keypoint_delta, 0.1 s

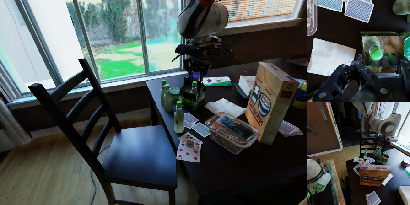R 192 327 717, 1 100 0, -72 1 69, 54. Camera 514, -4 53 84, 100 8 0

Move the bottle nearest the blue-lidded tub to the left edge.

R497515503503500498495499503
